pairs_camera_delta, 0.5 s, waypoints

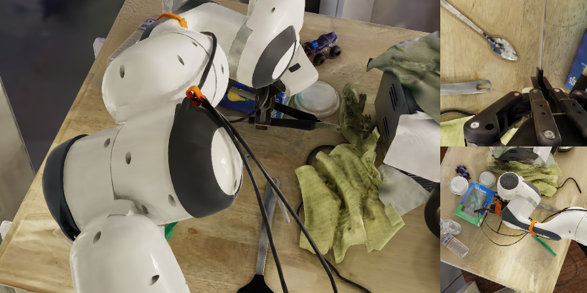R 79 -46 1373, -2 59 81, 12 -80 59, 7. Camera 1134, 0 -62 -79

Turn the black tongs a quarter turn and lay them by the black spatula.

position x=+2 y=+7 z=-10 rotation rx=-2.2 ry=+1.8 rz=+0.0 grip=-7
